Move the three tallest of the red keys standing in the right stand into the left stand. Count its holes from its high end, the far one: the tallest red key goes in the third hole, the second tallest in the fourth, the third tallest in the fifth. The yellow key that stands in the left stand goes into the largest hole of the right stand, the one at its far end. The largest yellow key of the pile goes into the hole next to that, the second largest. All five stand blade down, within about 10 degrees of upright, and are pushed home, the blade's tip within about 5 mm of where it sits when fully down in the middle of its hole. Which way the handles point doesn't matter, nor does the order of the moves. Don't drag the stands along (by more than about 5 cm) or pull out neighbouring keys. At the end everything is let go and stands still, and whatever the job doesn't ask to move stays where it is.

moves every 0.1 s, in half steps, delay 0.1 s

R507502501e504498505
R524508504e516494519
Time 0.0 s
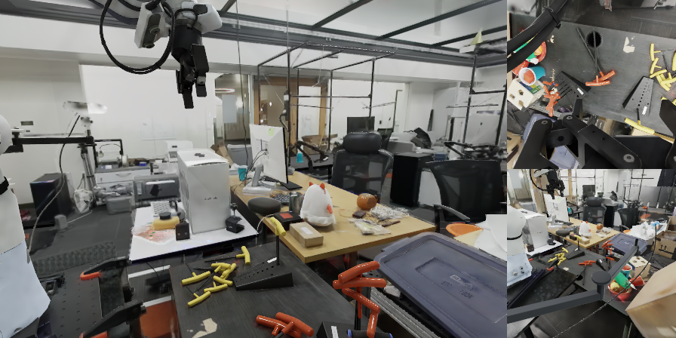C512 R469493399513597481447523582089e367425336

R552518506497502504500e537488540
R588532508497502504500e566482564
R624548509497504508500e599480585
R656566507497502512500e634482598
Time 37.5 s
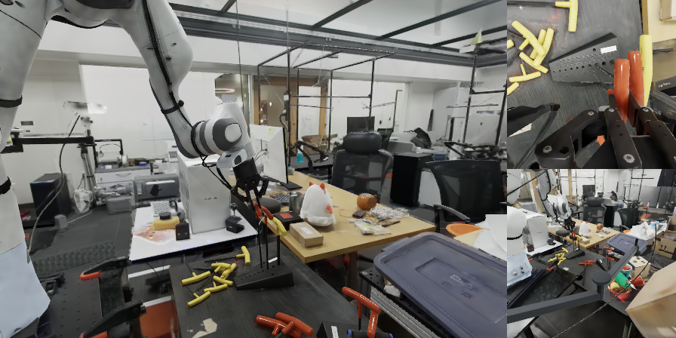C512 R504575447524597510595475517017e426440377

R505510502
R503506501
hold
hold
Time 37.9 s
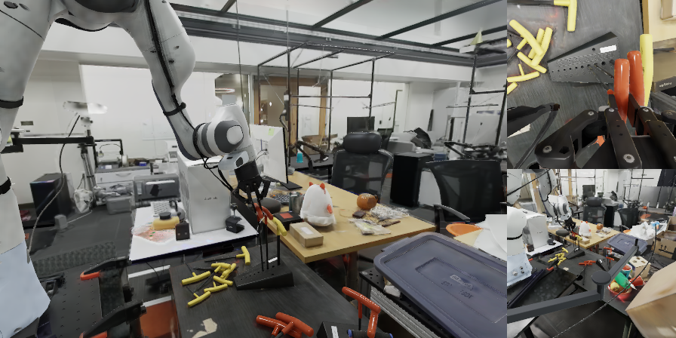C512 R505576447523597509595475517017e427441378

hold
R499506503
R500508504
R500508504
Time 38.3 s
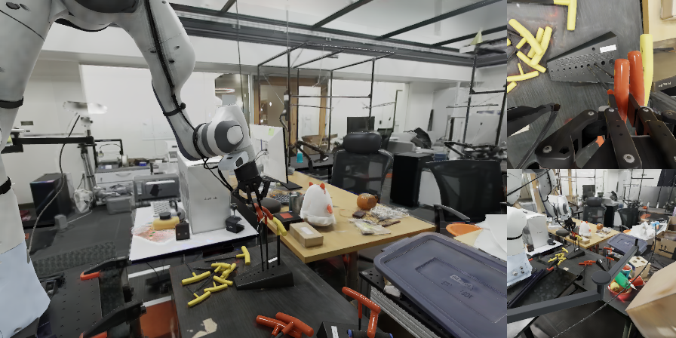C512 R505576447524597509595475518017e427441379

R501508502
R501508502
R501508502
R500508500
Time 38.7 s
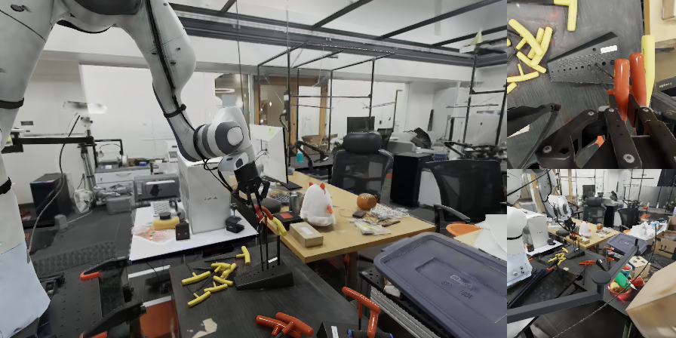C512 R504577448524597508595475518017e427441379

R500506500
R500506500
R500504500
hold
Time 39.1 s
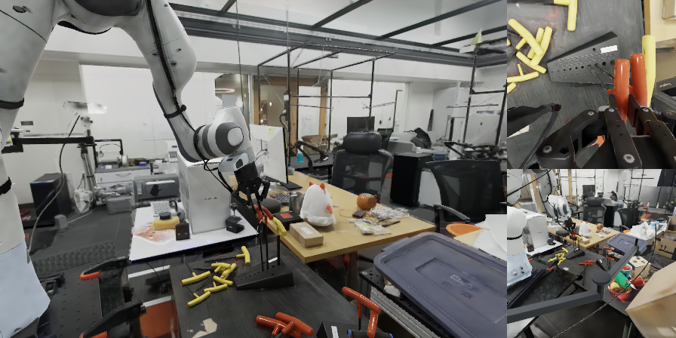C512 R505578448524597508595475518017e428442380

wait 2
R506506504499494503490
R512510506497488504490
R519516511495478509490
R524520513494472512490
R523514511494478512490
R518516509495484509490
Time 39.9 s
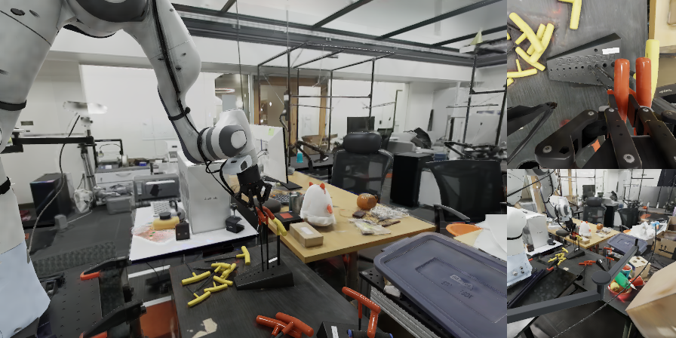C512 R506581449521597508594477526017e431444380

R512516506497488508490
R507516505499490507490
R504512505501492506490
R502510504501494506490
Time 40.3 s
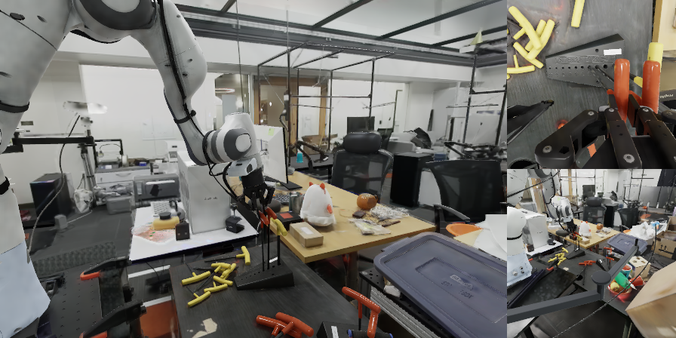C512 R508584450520598507593479530017e433447381

R501512502500496504490
R498514501500496504490
R497512499500496504490
R497512499500496504490
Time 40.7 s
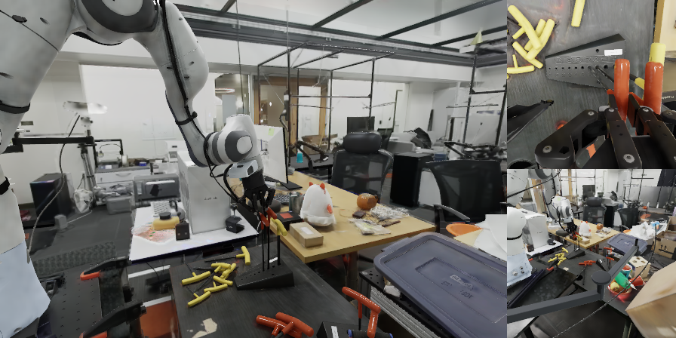C512 R508585450519598507593480531017e434447381

R497512499500496504490
R497512499500496504490
R497512499500496504490
R497512499500496504490
R497512499500496504490
R497512499500496504490
R497512499
R497512499502496504514
R497512499502496504509
R497512499502496504509
R499506503
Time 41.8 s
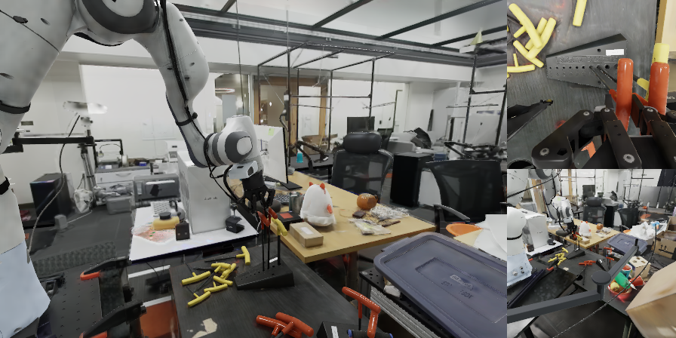C512 R508586449518598507593481532025e435448381

R503494505
R503488507
R503488505
R502490504
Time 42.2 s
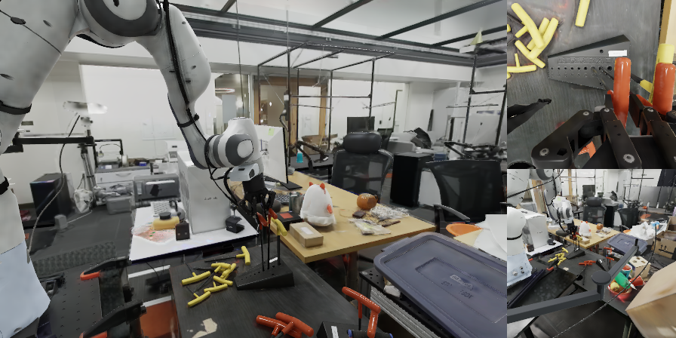C512 R508587449517598507593482533025e436449381

R501492502
R500492500
R496474497
R493454495
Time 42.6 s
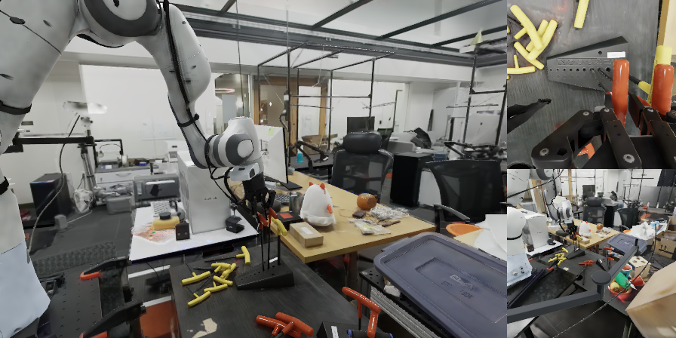C512 R508587450517598508593481533025e436448381

R488422493
R481398485
R481390460495500503500
R486392438493498503500
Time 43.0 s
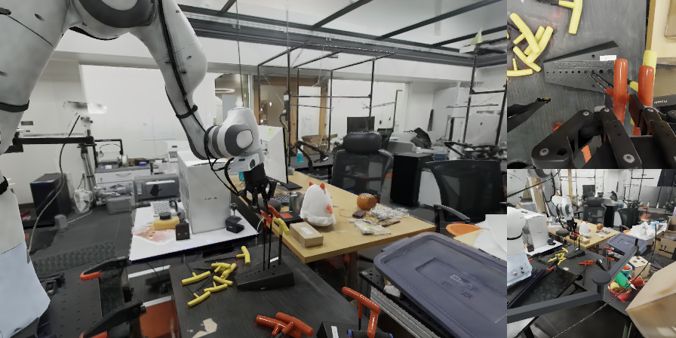C512 R509577452519598511592479532025e433445378

R498430412493496503500
R507468395493496503500
R512500387493494503500
R505514413494496505500
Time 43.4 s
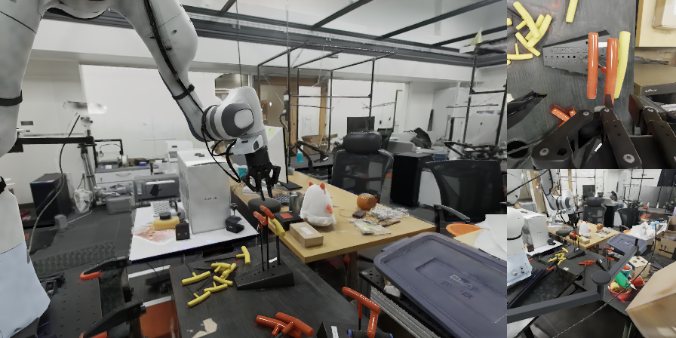C512 R513565443519598510591478534025e428438371

R508516420495494504500
R513512425497494504500
R520512417499494503500
R513510431
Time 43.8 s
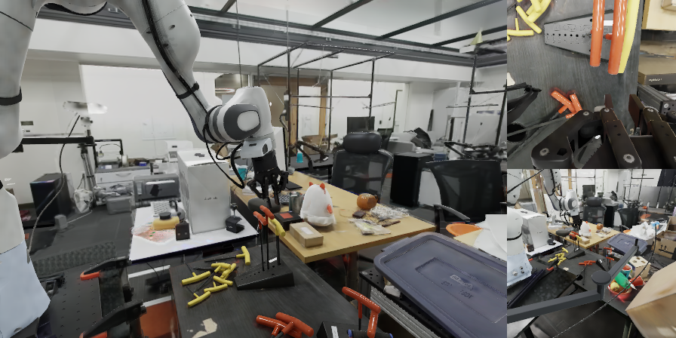C512 R517567431518598509591480537025e429437367

R516510428498494501500
R515510426498494501500
R521512419498492501500
R514510433
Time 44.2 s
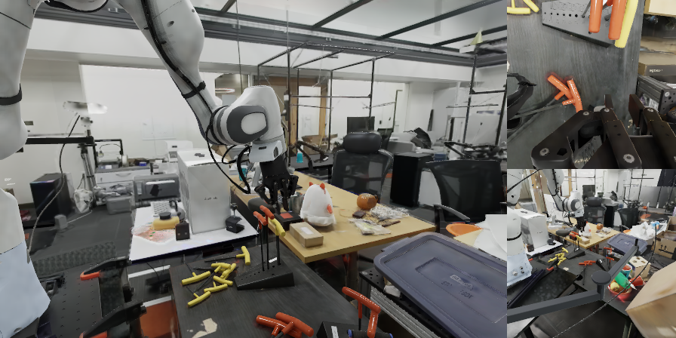C512 R523568420518598509590480540025e431437363

R515512430
R517514430499494503500
R523518422499492503500
R519518438499494503500
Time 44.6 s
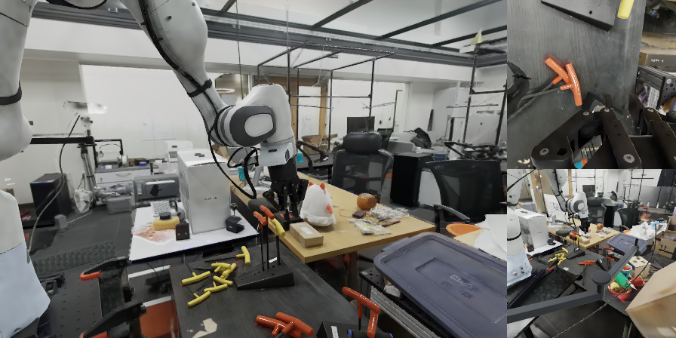C512 R528568409518598509588480543025e432437359

R521520434501494502500
R524522435501494502500
R531522427500494500500
R526520443
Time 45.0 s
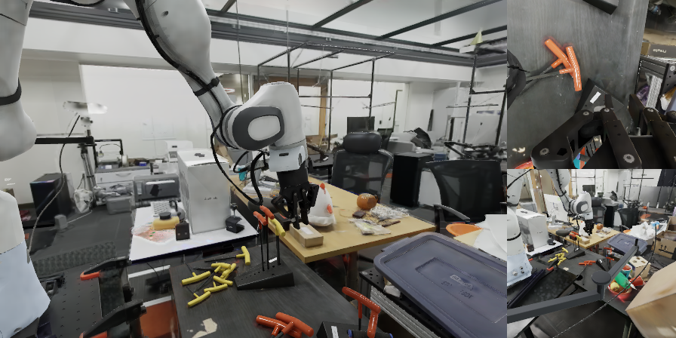C512 R533569398518598510587480545025e434438355

R529522441499494503500
R534522441499494503500
R540522432499492503500
R533522444500494504500
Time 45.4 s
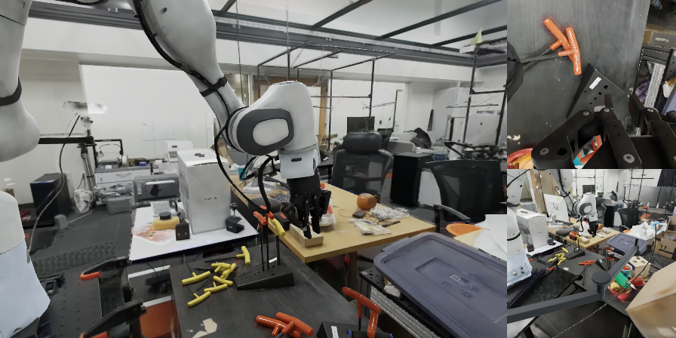C512 R538570388518598510585479548025e436439352

R533524440500494504500
R532524438500494504500
R537524429500494504500
R528522444501494506500
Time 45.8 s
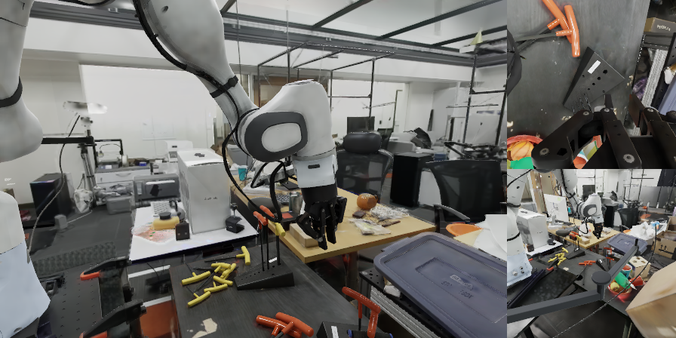C512 R544572377519598510584478550025e439441348

R527522445499494507500
R522522454499494507500
R521520456499494507500
R517520461500496509500
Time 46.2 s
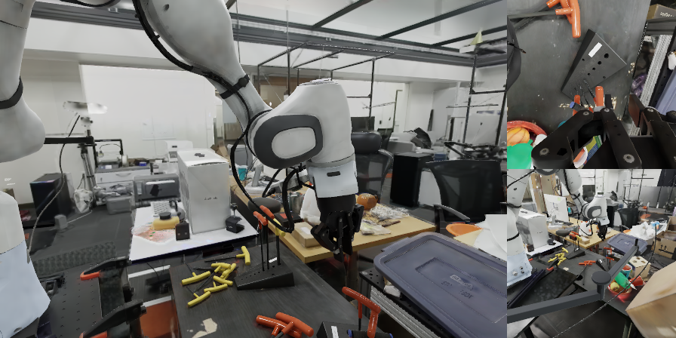C512 R549573368520597510582478553025e441444344

R513520467500496509500
R510518475500496509500
R507518481501498506500
R504518485501498506500
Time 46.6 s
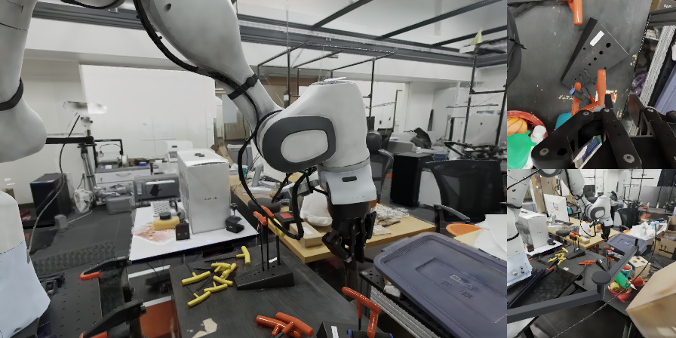C512 R552573362520597511581478554025e443445341

R500518487502498508500
R500516487500498509500
R500516487500498509500
R499516489499498507500
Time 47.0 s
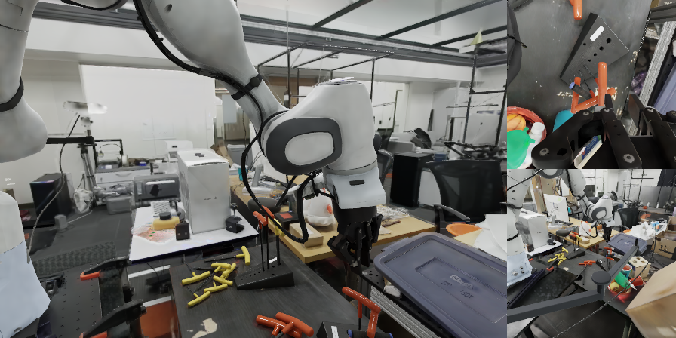C512 R554574359520597511581478555025e444446340

R496516495499498507500
R493516499499498507500
R491514500499498507500
R491514500499500507500
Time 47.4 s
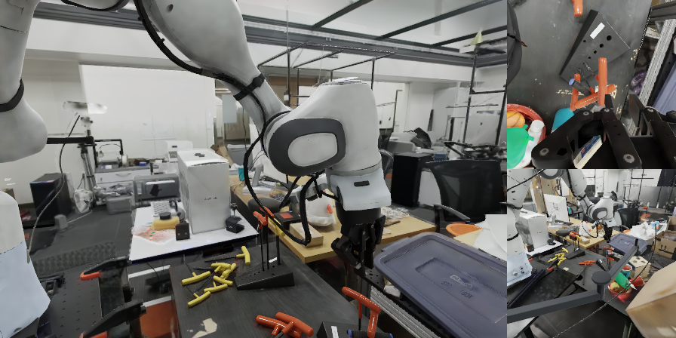C512 R555574358520597511580478555025e444447339

R491514500500500509500
R494512501501500506500
R496508502
R498504501
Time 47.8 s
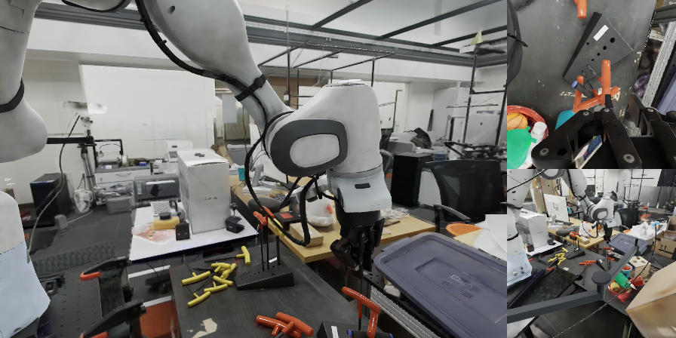C512 R554575358517598511581480555025e445448339

hold
hold
hold
hold
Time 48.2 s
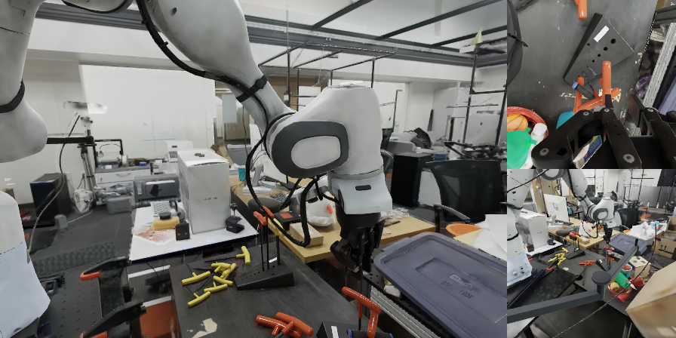C512 R554576359516598511581480555025e446448339

R498514501
R498528501
R498546501
R503554501
R507550501
R513544498497502495500
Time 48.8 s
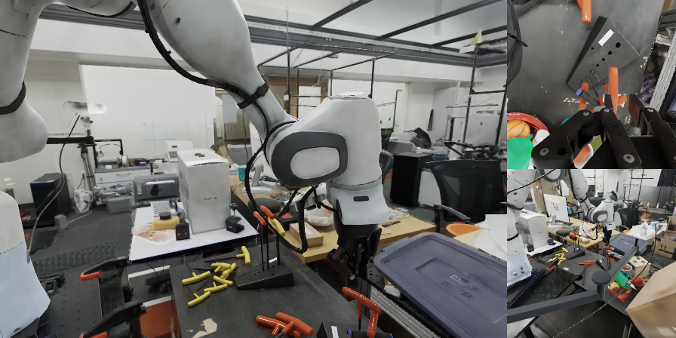C512 R552581359514598512581481555025e447450339

R513538496497502495500
R513530496495502494500
R513522496495500494500
R513520496495500494500
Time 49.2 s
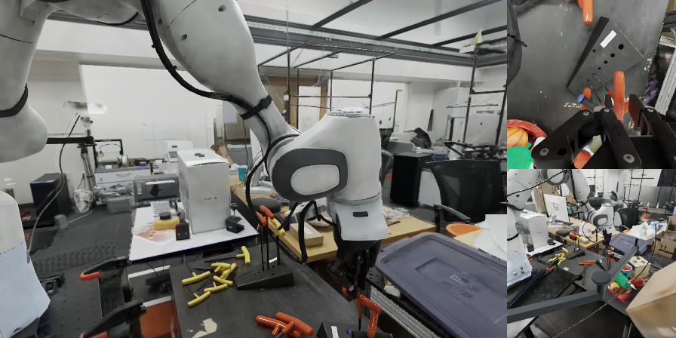C512 R552587359514598513582481554025e450453338

R512520497495500494500
R512522497495500494500
R512524497495500494500
R512518497495500494500
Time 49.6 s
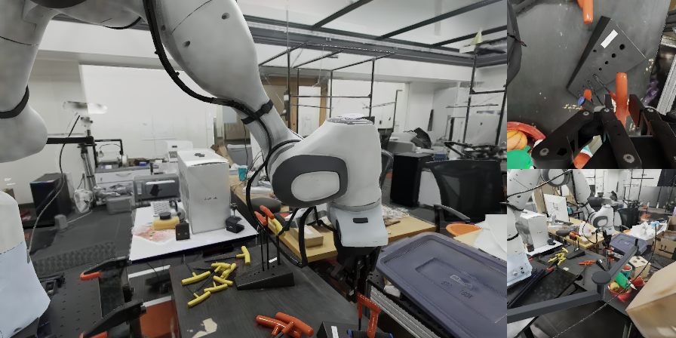C512 R552589359514598513582481554025e451455338

R512512497495500494500
R512506497495500494500
R512504497495500494500
R512504497495500494500
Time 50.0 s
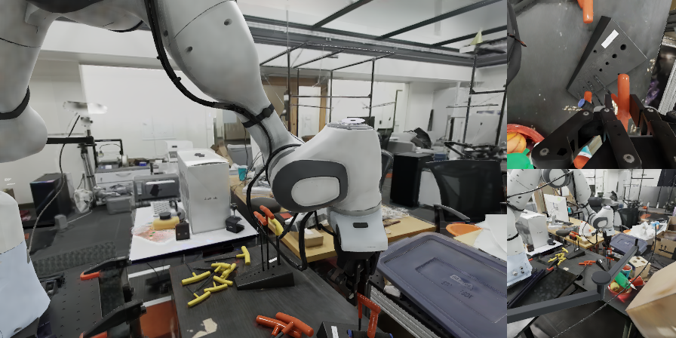C512 R553590359514598513582481554025e452456338

R508504498496500495500
R504504500
hold
hold
